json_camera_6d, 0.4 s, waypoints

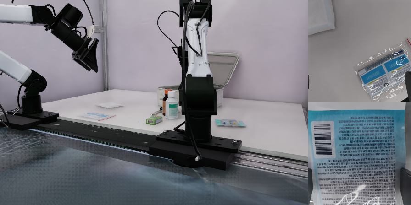R 193 -30 1146, 41 59 70, 81 12 -57, 75. L -240 -139 986, 67 54 51, 51 17 -84, 85. Camera 237, 0 -98 -19
{"right": {"position": [0.193, -0.030, 1.146], "rotation": [0.424, -0.799, 0.427, 0.810, 0.124, -0.573], "gripper": 0.075}, "left": {"position": [-0.240, -0.139, 0.986], "rotation": [0.540, -0.827, 0.159, 0.510, 0.171, -0.843], "gripper": 0.085}}

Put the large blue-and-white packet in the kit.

{"right": {"position": [0.192, -0.015, 1.145], "rotation": [0.427, -0.786, 0.447, 0.804, 0.104, -0.585], "gripper": 0.035}, "left": {"position": [-0.241, -0.138, 0.986], "rotation": [0.535, -0.829, 0.160, 0.515, 0.170, -0.840], "gripper": 0.086}}
